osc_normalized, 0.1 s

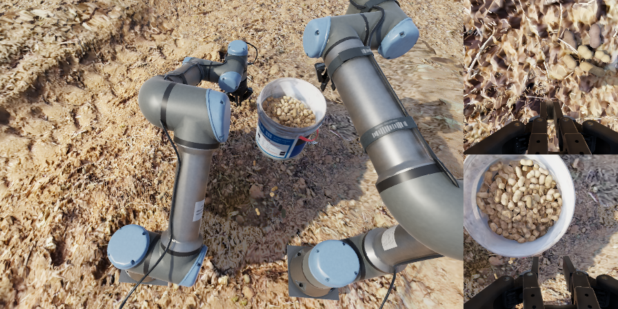R 504 -272 411, 1 0 -100, 18 -98 0, 30. L 708 13 68, 1 -5 -100, 24 -97 5, 10. Camera -125 2 1017, 50 2 -86, 7 -100 2

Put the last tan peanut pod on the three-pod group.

[0.000, 0.000, 0.000, 0.000, 0.000, 0.000, 0.32, 0.055, -0.058, -0.049, -0.009, 0.002, 0.041, 0.77]
